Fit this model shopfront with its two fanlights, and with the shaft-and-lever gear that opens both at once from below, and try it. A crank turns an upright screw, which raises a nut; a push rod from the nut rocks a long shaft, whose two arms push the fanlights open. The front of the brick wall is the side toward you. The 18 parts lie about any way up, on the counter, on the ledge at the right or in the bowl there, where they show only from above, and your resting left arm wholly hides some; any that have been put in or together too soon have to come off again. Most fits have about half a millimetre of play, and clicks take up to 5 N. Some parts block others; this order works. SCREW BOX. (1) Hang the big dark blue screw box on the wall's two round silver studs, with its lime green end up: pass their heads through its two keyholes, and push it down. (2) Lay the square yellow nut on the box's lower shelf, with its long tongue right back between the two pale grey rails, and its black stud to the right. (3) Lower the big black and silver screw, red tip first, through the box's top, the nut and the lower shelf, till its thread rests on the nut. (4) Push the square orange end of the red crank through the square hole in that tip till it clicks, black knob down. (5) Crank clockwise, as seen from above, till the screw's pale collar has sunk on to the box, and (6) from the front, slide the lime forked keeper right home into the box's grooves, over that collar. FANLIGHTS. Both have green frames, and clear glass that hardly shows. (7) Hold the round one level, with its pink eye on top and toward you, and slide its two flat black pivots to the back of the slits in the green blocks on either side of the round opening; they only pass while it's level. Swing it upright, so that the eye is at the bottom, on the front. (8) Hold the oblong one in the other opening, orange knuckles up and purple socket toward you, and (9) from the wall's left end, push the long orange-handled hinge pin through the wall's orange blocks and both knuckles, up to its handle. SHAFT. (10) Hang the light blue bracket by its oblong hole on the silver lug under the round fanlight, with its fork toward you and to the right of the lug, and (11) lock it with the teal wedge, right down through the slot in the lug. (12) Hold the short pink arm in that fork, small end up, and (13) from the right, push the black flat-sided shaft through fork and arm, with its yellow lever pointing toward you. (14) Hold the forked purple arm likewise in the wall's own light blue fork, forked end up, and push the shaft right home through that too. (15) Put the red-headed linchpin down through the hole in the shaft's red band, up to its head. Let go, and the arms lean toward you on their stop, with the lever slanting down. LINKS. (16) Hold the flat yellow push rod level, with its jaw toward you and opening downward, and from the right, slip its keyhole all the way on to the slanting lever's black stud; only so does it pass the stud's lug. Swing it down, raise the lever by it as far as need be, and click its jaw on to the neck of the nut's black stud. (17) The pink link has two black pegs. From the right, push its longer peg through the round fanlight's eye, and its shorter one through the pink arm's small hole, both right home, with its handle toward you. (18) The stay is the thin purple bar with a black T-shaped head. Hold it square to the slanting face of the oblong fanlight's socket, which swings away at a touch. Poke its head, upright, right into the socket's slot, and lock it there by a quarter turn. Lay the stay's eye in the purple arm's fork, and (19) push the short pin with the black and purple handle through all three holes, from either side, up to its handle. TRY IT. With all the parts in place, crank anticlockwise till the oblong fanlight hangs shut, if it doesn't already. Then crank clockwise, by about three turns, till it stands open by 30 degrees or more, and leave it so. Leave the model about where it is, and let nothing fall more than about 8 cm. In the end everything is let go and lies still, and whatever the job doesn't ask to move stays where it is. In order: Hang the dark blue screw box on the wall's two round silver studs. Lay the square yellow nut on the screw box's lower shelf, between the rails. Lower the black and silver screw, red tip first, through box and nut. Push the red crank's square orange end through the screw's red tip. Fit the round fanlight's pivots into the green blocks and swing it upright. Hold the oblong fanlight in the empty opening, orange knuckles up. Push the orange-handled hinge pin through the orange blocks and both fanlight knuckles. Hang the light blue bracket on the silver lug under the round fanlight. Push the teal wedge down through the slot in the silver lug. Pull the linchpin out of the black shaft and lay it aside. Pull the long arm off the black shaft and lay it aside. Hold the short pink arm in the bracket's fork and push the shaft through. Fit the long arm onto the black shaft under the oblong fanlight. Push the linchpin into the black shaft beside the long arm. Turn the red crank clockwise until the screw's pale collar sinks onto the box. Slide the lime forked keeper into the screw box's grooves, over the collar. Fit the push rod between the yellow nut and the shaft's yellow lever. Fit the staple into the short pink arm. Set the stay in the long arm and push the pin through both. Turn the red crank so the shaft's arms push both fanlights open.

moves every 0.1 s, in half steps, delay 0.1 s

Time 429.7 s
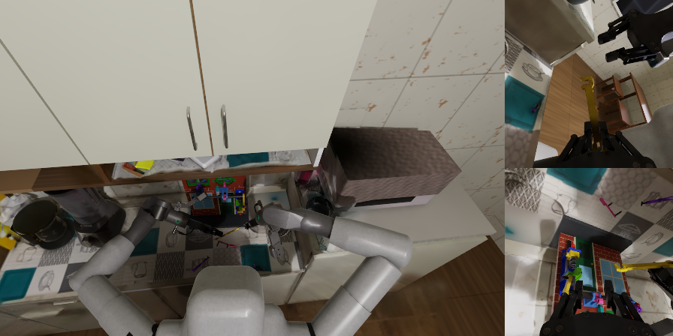C551 R502735370468588536422497438028e594665313 L475745362593526474508416446011e378716311

R485502489520450498500
R485502489520450496500
R485504487520450496500
R487504487520452496500
R489504485520452496500
